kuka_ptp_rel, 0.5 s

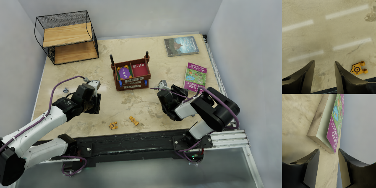R joints 36 86 13 32 60 -34, 270 -304 62, 81 -49 -33, 10 -44 89, 39. L joints -36 58 36 -34 -12 -18, 202 185 93, 54 -15 -83, -26 -96 0, 40. Camera -166 -35 902, 47 -3 -88, -8 -100 -1

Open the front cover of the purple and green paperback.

R: PTP_REL {A1 -1.16, A2 6.28, A3 -2.77, A4 11.43, A5 0.36, A6 -3.67}
R: GRIP(38.4)
L: GRIP(39.9)
